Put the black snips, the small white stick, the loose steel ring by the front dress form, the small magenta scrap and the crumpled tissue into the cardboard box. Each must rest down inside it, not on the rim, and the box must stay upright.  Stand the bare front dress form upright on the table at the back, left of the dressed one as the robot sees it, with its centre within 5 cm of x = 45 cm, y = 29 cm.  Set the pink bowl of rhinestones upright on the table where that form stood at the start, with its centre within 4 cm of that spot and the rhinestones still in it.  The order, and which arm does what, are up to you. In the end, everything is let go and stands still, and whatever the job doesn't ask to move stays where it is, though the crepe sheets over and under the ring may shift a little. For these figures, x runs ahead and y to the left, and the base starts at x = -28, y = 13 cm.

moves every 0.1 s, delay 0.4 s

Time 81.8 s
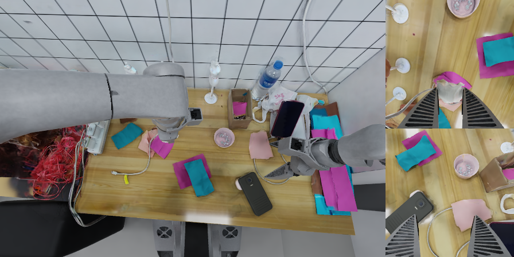C570 R565670277470595509527500596113e624556201 L475663302490599509516511402050e440525252 E500542

L552494526504503486500
L552496528503503485500
L552498528502504485500e500525509
L552500529502505485500e502530510
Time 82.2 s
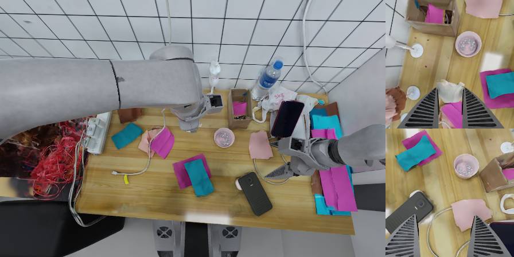C570 R565670277470595509527500596113e624556201 L501657313511598517516515402050e442526252 E500542

L550505527501504485500
L550505527502504484500
L550504526502504484500
L538508520501504488500
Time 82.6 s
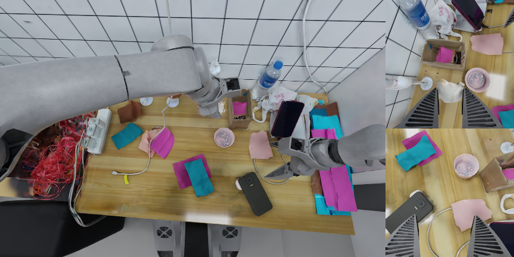C570 R565670277470595509527500596113e624556201 L521654324531593520514516402050e443532255 E500542

L528511514501503492500
L514509506500501496500
L504505500
L500502500
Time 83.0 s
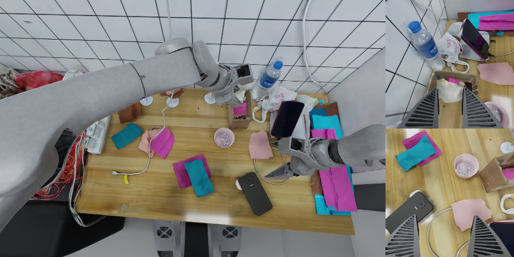C570 R565670277470595509527500596113e624556201 L541654335552583520512516402050e448543257 E500542

L499502501
L499502500
L499502500
L499502500
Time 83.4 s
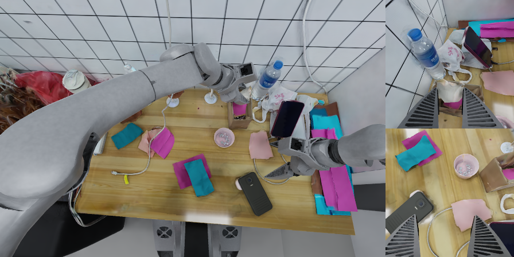C570 R565670277470595509527500596113e624556201 L547655338557580519511516402050e453549257 E500542

hold
hold
hold
hold
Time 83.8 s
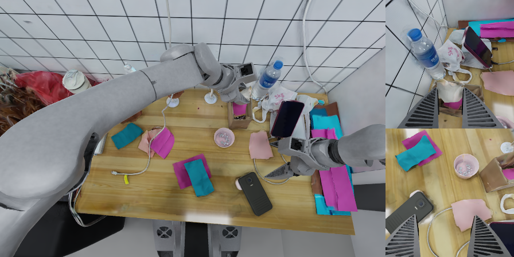C570 R565670277470595509527500596113e624556201 L547656338557580519511516402050e453549257 E500542

L499503503503499505500
L499505505506499510500
L500508505507499513500
L500510506508498513500
L500516504506498510500
L500522502504498508500
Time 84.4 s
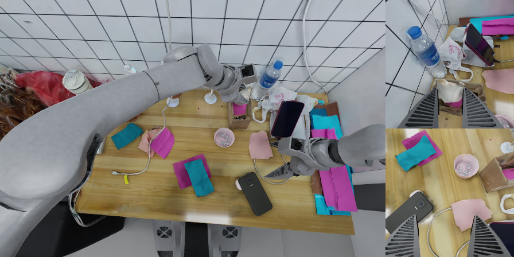C570 R565670277470595509527500596113e624556201 L546657339553582522511519402050e455549256 E500542

L500528501502499504500
L501530498
L500530498
L501529498
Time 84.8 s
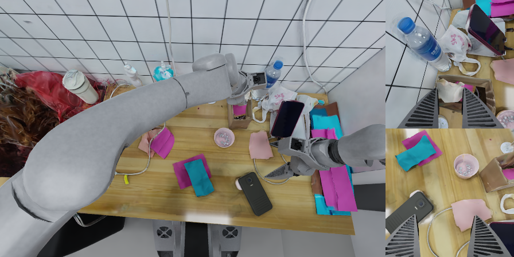C570 R565670277470595509527500596113e624556201 L546662341539587531510530405050e465550254 E500542

L502523498
L502518497
L501510498500500500514e500511499
L501505499500500500512e497506501
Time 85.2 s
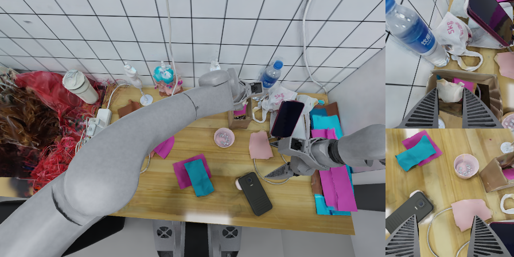C570 R565670277470595509527500596113e624556201 L545674342537587532510531405050e470557252 E500542

L497505498499499501507
L497504499
hold
hold
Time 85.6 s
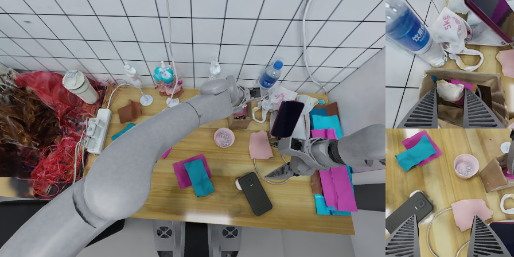C570 R565670277470595509527500596113e624556201 L547679342537587533509532406057e473562250 E500542

hold
L499488499
L499475499
L499462503
